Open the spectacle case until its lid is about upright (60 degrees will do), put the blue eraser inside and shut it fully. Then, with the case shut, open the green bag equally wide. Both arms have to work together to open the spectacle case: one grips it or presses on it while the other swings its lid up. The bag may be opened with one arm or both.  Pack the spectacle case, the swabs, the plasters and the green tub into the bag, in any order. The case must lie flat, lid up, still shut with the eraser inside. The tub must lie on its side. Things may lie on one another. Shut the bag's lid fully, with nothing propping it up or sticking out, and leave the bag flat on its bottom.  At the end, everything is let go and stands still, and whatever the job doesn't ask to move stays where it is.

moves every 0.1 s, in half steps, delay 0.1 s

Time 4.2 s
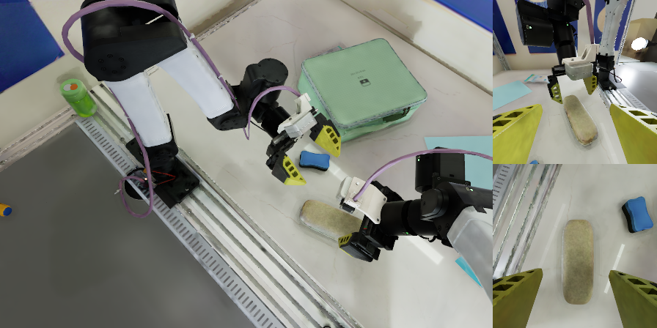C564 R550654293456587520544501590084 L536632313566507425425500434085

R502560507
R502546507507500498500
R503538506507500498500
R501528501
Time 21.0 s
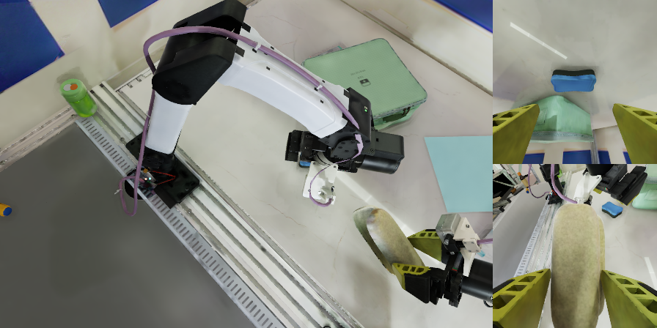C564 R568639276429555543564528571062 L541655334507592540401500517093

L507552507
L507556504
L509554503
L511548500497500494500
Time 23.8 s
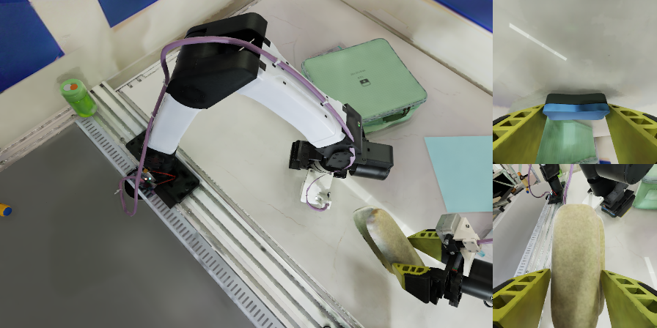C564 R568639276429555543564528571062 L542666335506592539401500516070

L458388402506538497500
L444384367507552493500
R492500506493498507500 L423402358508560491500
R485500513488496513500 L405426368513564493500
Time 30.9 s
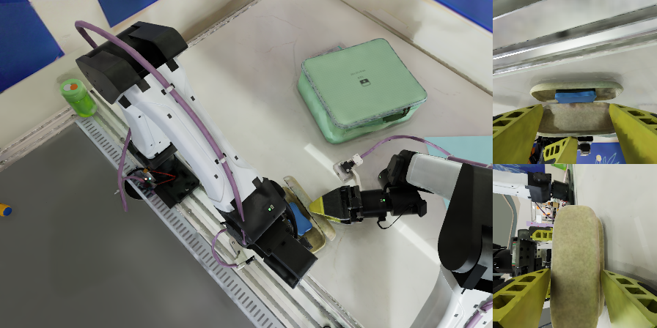C564 R534656302404529498529594518062 L521657294539588526446499584083

R500504497 L496474502
R500504497 L501482501
R501504499 L503490503
R501504499 L501496501
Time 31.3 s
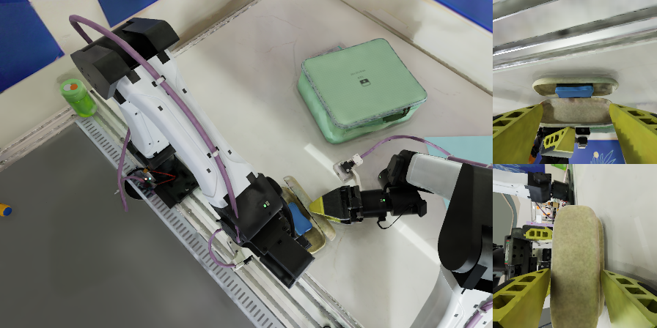C564 R534656302404529498529594518062 L521653294540588526445501583083

R500504497
R500504497
R500504497
R500504497
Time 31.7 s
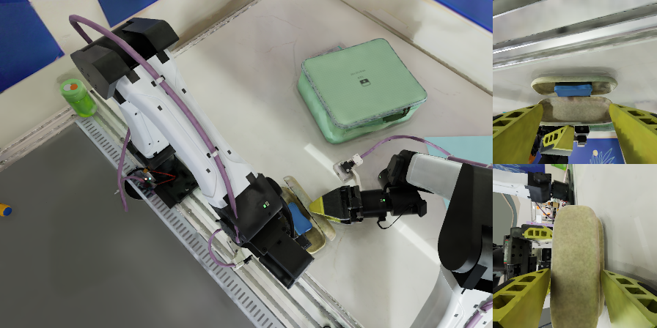C564 R534656302404529498529594518062 L521653295541587527445500583083

R500504497 L503478503497498500500
R500504497 L503456506
R500504497 L511422527489482503500
R501504499 L515404551480466506500
R500504497 L520414577472446512500
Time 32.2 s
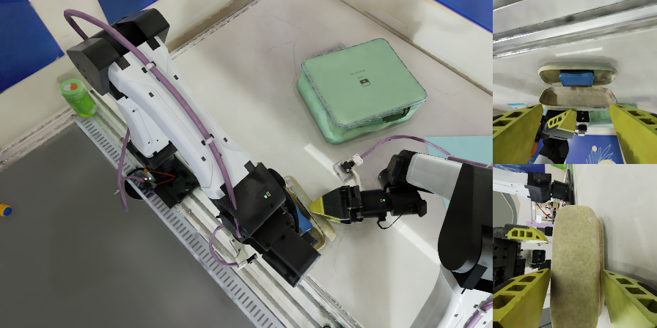C564 R534656302404529498529594518062 L524642296542587525440506580083

R500504497 L519438590465436516500
R500504497 L516468587461432521495
R501504499 L520482580455432521495
R498506496507498490500 L529492571451432517493
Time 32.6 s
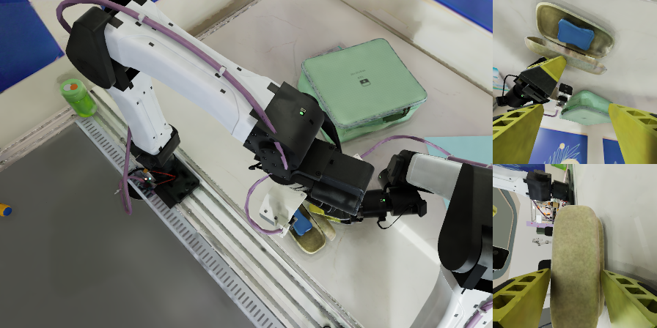C564 R534656302404529498529594518062 L531629313533591524415517550079

R497506494511498483500 L538502567451432514493
R493506493520498467500 L546514568449432513493
R491508492527496454500 L551516571446432510493
R490508490531494444500 L556514581446430504493
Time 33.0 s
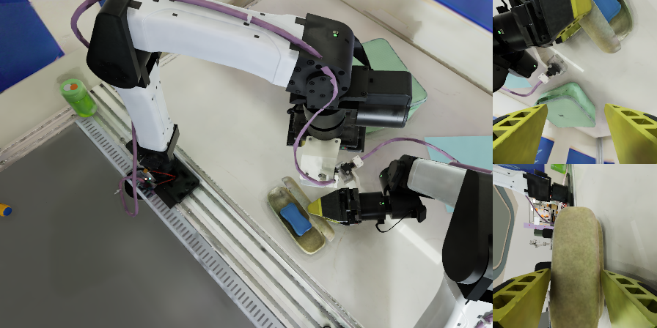C564 R533656301406535503535591524062 L539625328525596515403524511068

R493510496531496438500 L559512586445430500493
R497512500531500438500 L560516596445432497493
R500512503530504440500 L562520603445432494493
R500512503530506440500 L559524615443432490493
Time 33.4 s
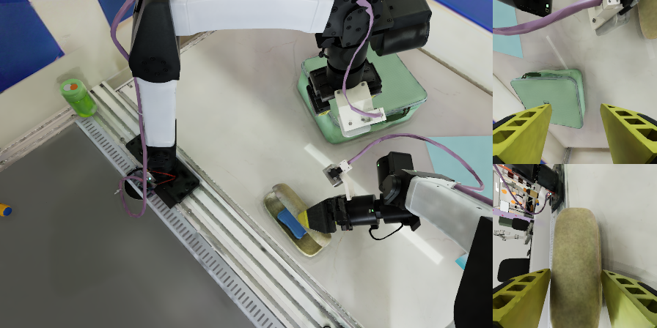C564 R530657298419558508555572542062 L548623349526596506409526468058

R503514503528508441500 L557526623443432487493
R503514503528510441500 L550530633444434483493
R503514503530510443500 L547532639447436480493
R503512503530510445500 L536540642449440479493
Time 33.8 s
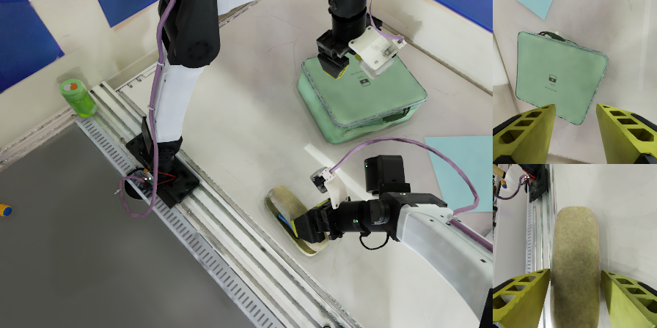C564 R528661297438576520572545553062 L554624374533594498431523431047

R501508501530510448500 L533542645451442476493
R503506500530510451500 L526552646454446473493
R506508500530512451500 L522558648455448471493
R507508501526512458500 L518574647458450469493
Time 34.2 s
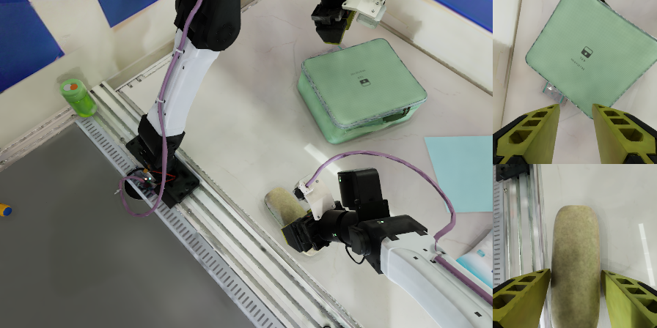C564 R526663296459585533580515559062 L553629400541591495459514410037

R511510503523512464500 L519586648462452467493
R513510504514512477500 L530608614469462468493
R514510505508512486500 L545620584474472470493
R514512505504510493500 L553610537482486475493
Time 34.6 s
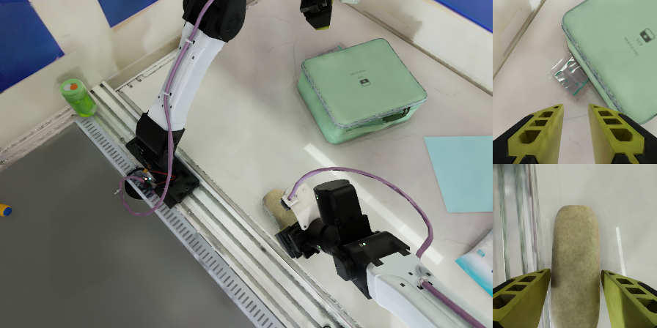C564 R525664296470586541580500559062 L551642420550587496484504401026

R514514505503510494500 L558602506487494479493
R514514505503510494500 L547574497490500482493
R514514505503510494500 L542550496492502482493
R514512505503510494500 L535532501494504483493
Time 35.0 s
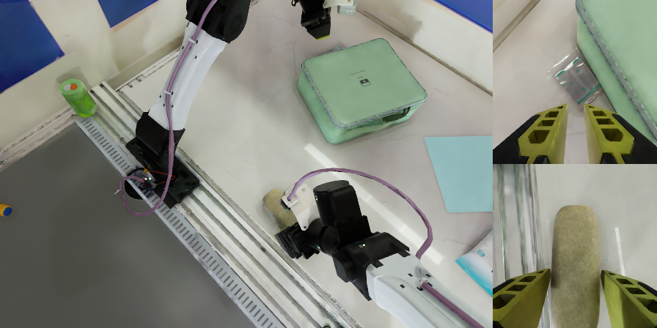C564 R525664296470586541580500559062 L555651421553585496489502401016

R514510505503510494500 L525534499491504486494
R514510505503510494500 L521534495490504488495
R514510505503510494500 L521536495490504488495
R514510505503510494500 L515534495491504489495
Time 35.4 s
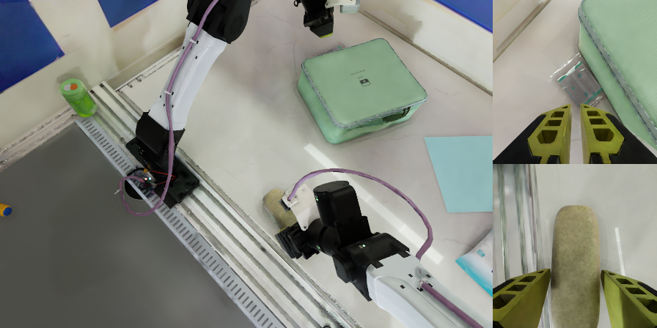C564 R525664296470586541581500559062 L557652421555583495488502401004

R514510505503510494500 L511528497493504493500
R514512505503510494500 L508510500497502494500
R514512505501510493500 L507496501
R514512505501510493500 L504488501
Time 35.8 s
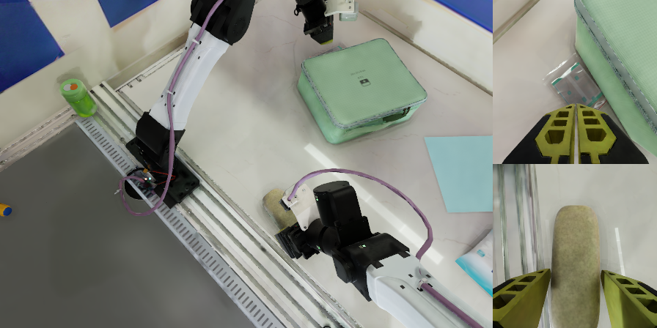C564 R525664296470586542581500559062 L559656420557581491487499401000

R516510507503510494500 L500490500
R516508507503510494500 L497494500
R514508505503510494500 L497494500
R514510505503510494500 L497494500
R514510505503510494500 L497494500
R514510505501510493500 L497494500
R514510505501510493500 L497494500
R514510505503510494500 L497494500
R507508504503510494500 L503514500
R500504500503510494500 L508534500
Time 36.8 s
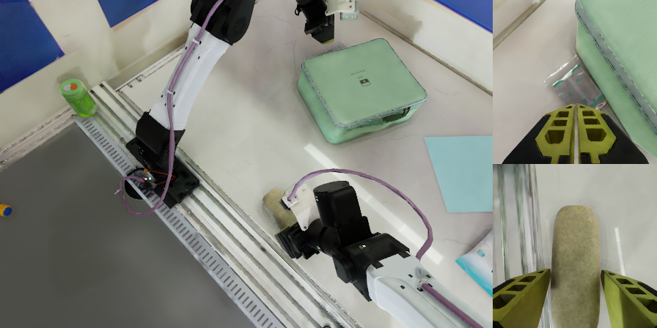C564 R525664296470586542581500559062 L559657420558581491487499401000

R501506501501510493517 L511554500
R500500500500500500517 L500500500500500500500
R500500500500500500511 L500500500
R498476514509500505500 L501494501
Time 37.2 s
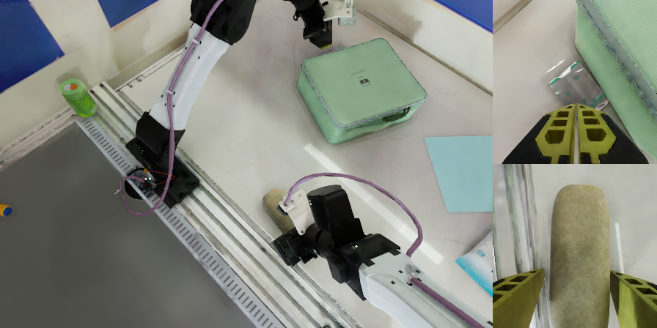C564 R525668293473589538580499559078 L559660420558581491487498401000

R495472517509500505500 L501492501
R495472517509500505500 L501494501
R499450518509500505500 L504508501
R500428520509500505500 L509522503
R502400521509502505500 L510538504
R504368528514502508500 L513554504503500500500
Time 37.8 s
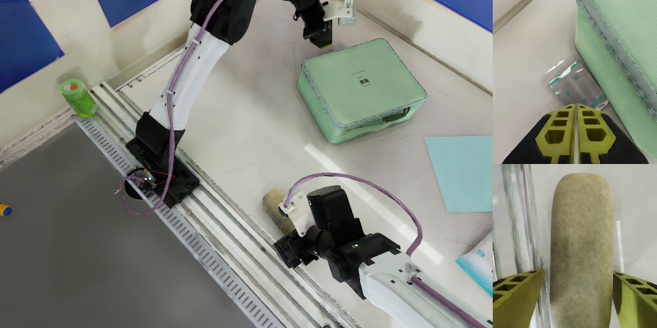C564 R526667292475590535580499560078 L559660420558581492487499401000

R515336548513504507500 L514564502
R530322559507508504500 L514568500
R546332579501512501500 L513556501
R556356581494512500500 L507544501
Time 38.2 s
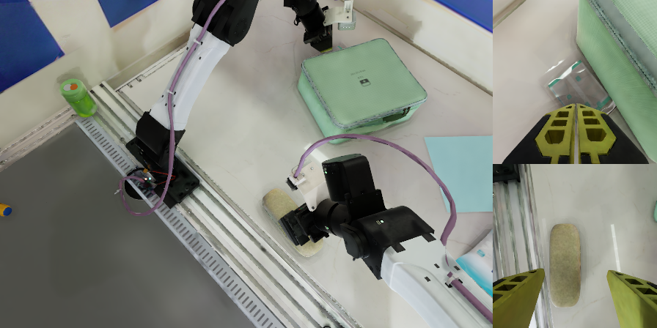C564 R529643305476587543583496555078 L560665420559580492487499401000

R571400582486514498495 L504536501
R581422583480514498495 L503534503
R593440588482516499493 L480534509
R601450594486516500493 L458534518
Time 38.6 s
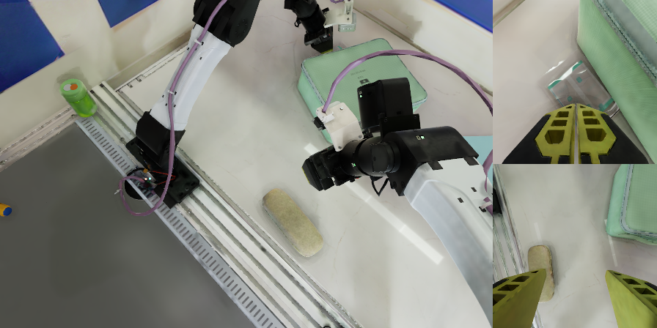C564 R543633325484591538589496546072 L561665420559580492487500401000

R610482585486516500493 L433532527
R612506579486514503493 L416520542
R588538556489510503493 L402508551
R563558538493506504493 L389508549506502506500
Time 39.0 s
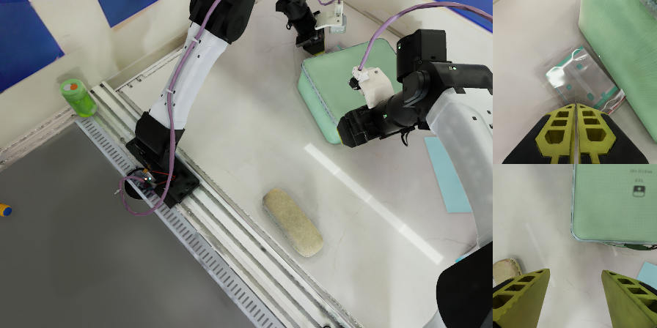C564 R562640341490594531593498536062 L553669424561579490488497401000

R526550516500500506493 L389502544506504506500
R506536517509498505493 L389502538504504507500
R499508516511498505493 L395502530502504510500
R499484521514498505493 L400502521500504511500
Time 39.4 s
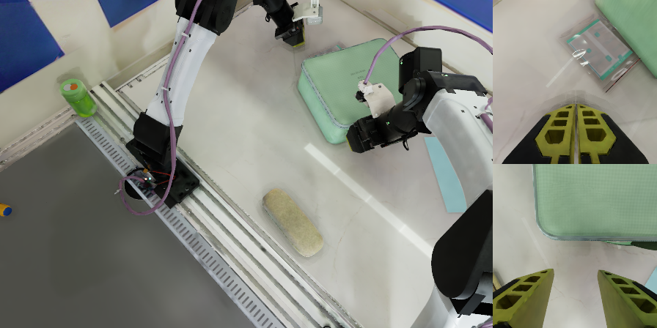C564 R566653340490596525594501535051 L539669432562578494489501401000

R498468523514498505493 L425502506499506510500
R496466518514498505493 L449502496499506510500
R496468516511498505493 L467482488497506511500
R498468514511500505493 L474464487497504511500
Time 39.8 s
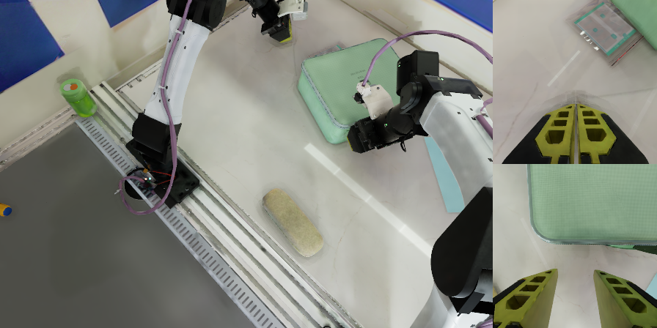C564 R566653342490596527593500536041 L533669435562578494488502401000

R497470511509500505493 L478432482498502514500
R499470510509500503493 L487398482500502514500
R500472508509500503493 L509362462505504521500
R503472508507500501493 L530336440508504530500
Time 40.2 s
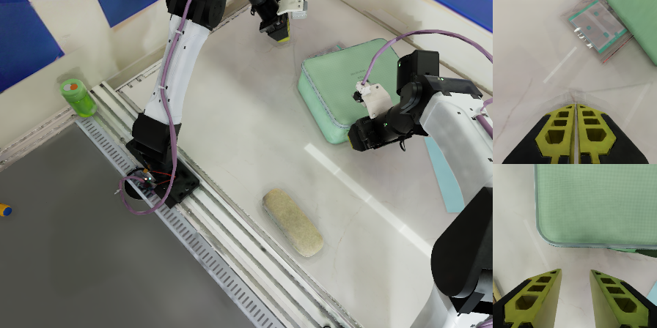C564 R564652342487595527593502536031 L531663433557582491488498401000

R504474507508502500493 L543344403509504539500
R506476506507502498493 L541366376508502546500
R504482501504500498493 L515432382503498544500
R503486500501500499493 L495484410501494537500
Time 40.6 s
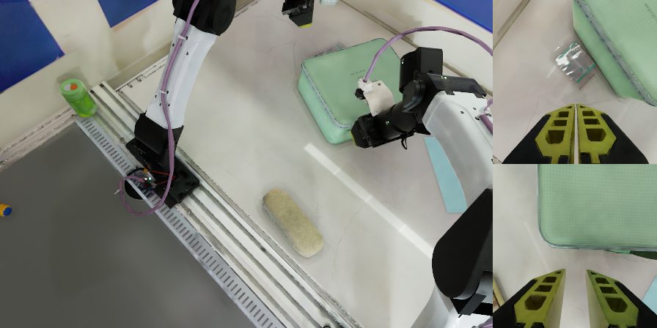C564 R565650343487595530593501536021 L545643417544589493481502402000

R503494500501500499493 L477518448501490525500
R501498499500500500493 L468532475502488518500
R501502496499500499493 L480510498507492510500
R500502497499500499495 L493482510513494501500
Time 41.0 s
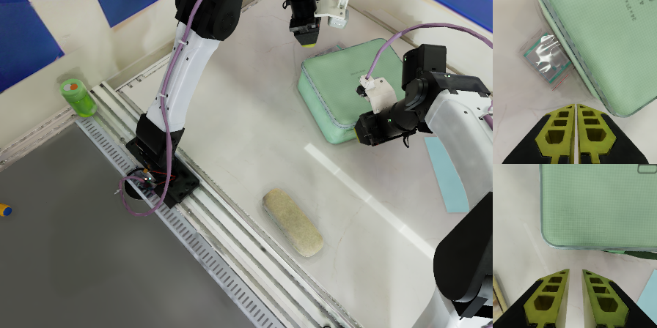C564 R565649343487594531593501536010 L541651408532594489484493402000

R500502497499500499495 L500464517514496497500
R500502497499500499495 L499464513513498498500
R500502497 L497466509510500498500
R500502497 L496466507510500498500
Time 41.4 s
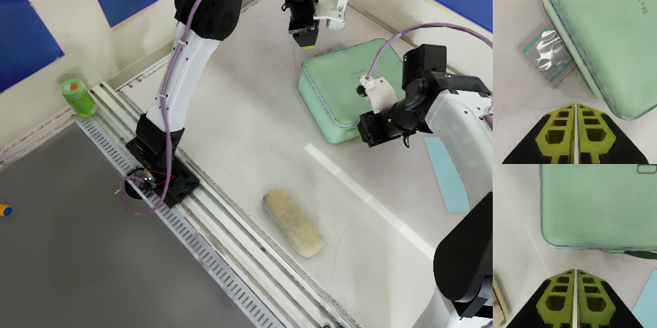C564 R565649343487594531593501536000 L542650409533594491485496401000

R500502497 L497468506510500498500
R500502497 L499476504507500498500
R500502497 L499490501
R500502497
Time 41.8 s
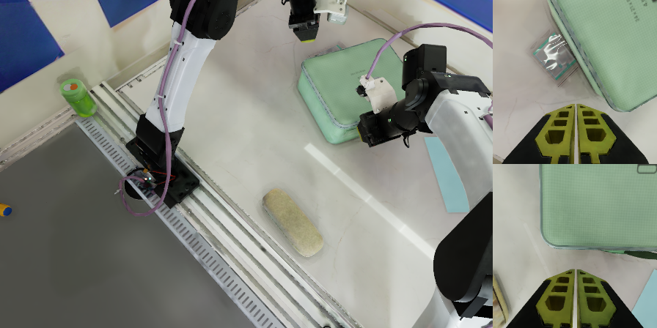C564 R565649343487594531593501536000 L542646410534594496485501401000

R500504497 L500508500
R500502497 L501506499
R501502496 L501506499
R501502496 L501506499
R501504496 L501506499
R500504497 L501506501
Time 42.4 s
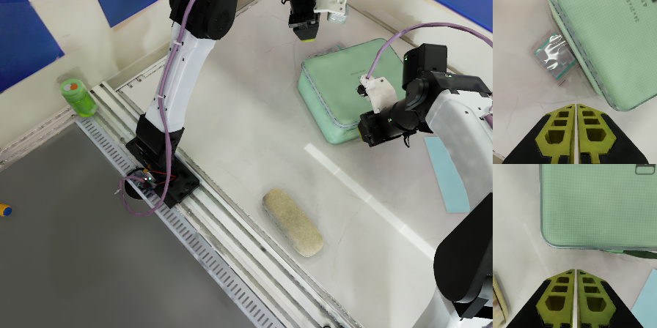C564 R565648343488594532593500536000 L542646410534594496485501401000

R500506497 L500506500
R500506497 L501506501
R500506497 L501506501
R500506497 L517516511497500494500
R500506497 L534526522497498489500
R499504499 L567546539494498475500
R499504499 L595564554489496462500
